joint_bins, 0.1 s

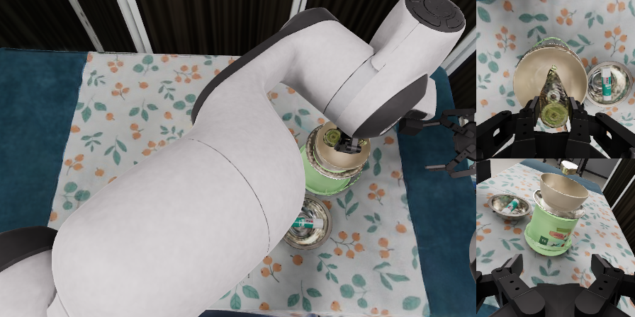R joints -13 49 -30 -85 64 74 148, 568 -424 152, 2 89 -46, 95 13 30, 85. L joints -32 35 -11 -79 7 114 11, 548 -214 227, 0 0 -100, -99 17 0, 35. Camera 257 -8 834, 36 0 -93, 4 -100 1

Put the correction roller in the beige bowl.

128 128 128 128 128 128 128 255 128 128 128 128 128 128 128 0
